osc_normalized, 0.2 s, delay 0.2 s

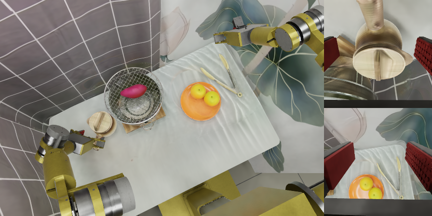R 607 -263 423, 55 -6 -84, -12 -99 0, 62. L 528 349 144, 22 -25 -94, 69 73 -3, 83. Camera 267 141 1246, 22 -10 -97, -42 -91 0

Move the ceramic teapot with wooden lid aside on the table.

[0.000, 0.000, 0.000, 0.000, 0.000, 0.000, -0.54, -0.049, 0.013, -0.009, 0.009, 0.011, 0.053, -1.00]
